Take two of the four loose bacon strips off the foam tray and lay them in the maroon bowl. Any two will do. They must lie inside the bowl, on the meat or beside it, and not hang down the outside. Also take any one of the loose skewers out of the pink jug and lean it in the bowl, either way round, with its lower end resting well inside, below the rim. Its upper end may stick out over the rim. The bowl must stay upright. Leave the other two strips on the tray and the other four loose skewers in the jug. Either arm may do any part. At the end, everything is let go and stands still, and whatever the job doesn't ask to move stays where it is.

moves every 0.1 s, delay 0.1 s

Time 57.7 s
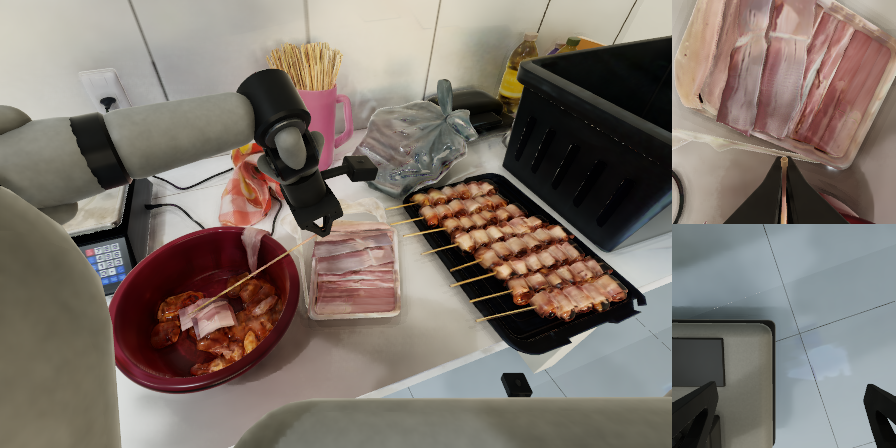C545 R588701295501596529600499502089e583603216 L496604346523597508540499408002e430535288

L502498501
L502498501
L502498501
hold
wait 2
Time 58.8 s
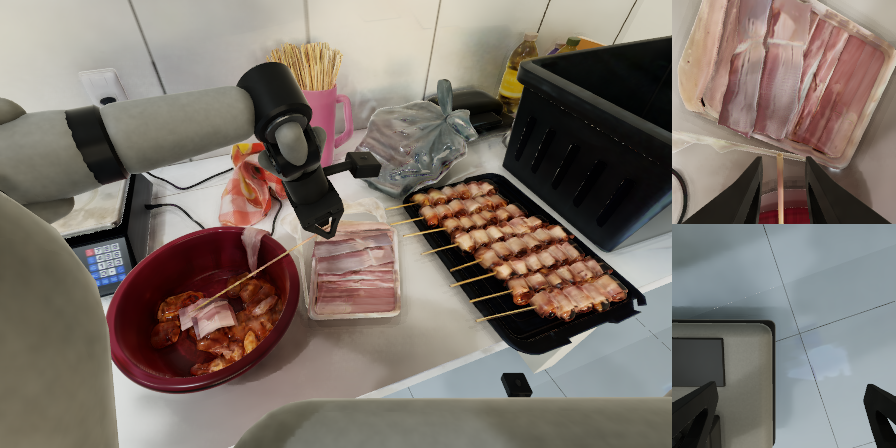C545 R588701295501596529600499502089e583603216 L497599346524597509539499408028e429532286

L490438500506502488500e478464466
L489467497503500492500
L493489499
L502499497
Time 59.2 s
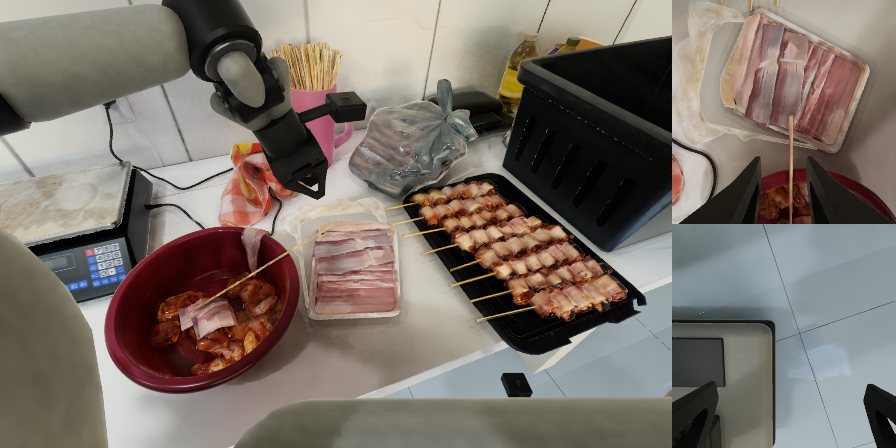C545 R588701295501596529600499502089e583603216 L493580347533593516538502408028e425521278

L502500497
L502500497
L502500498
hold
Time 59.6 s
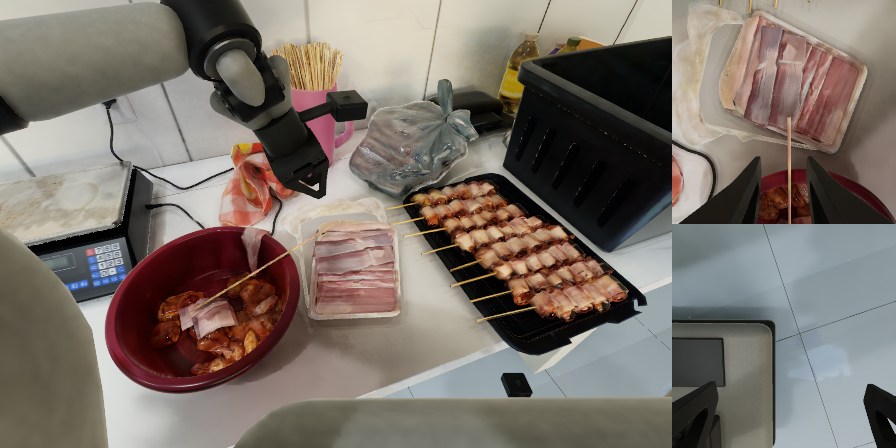C545 R588701295501596529600499502089e583603216 L494580347534593516538502407028e424521278

hold
hold
hold
hold
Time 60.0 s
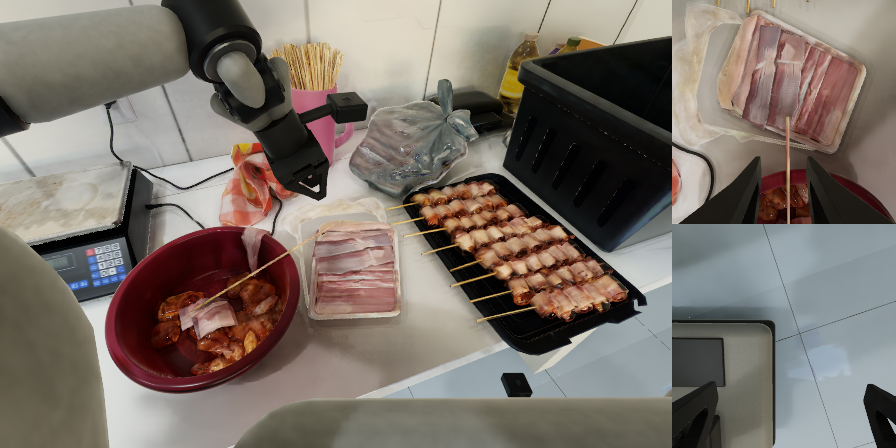C545 R588701295501596529600499502089e583603216 L494581346534593515538501407028e424521278

hold
hold
hold
hold
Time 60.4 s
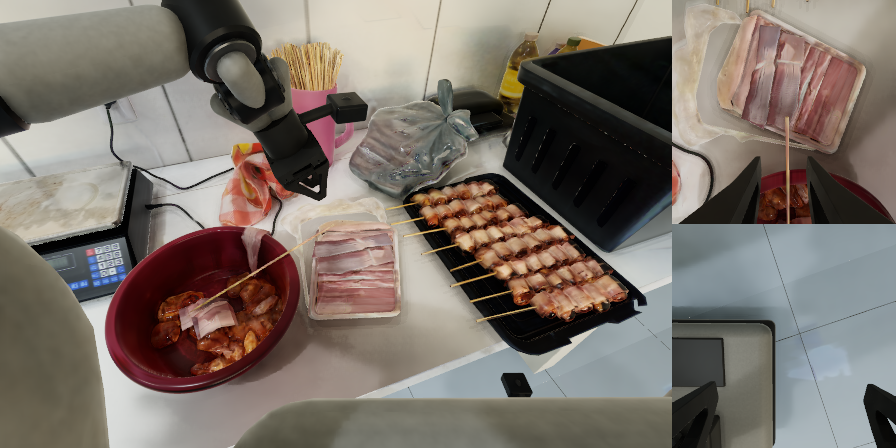C545 R588701295501596529600499502089e583603216 L494581346534593515538501407028e424521278

hold
hold
hold
hold
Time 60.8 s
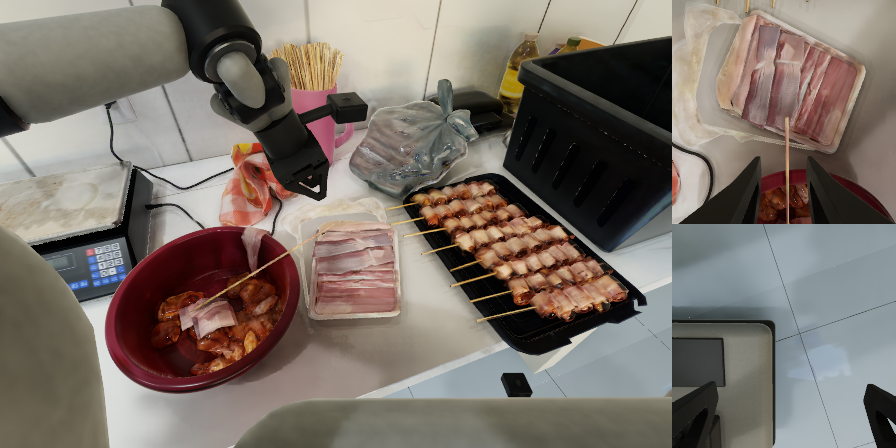C545 R588701295501596529600499502089e583603216 L494581346534593515538501407028e424521278

hold
hold
hold
hold
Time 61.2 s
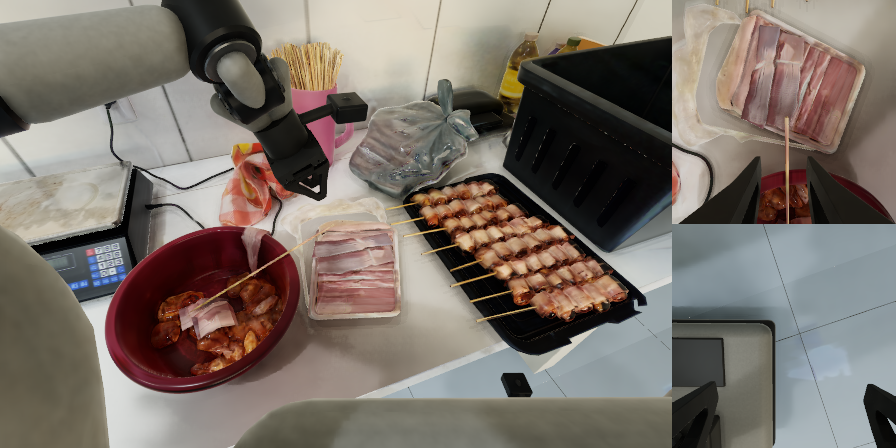C545 R588701295501596529600499502089e583603216 L494581346534593515538501407028e424521278

done
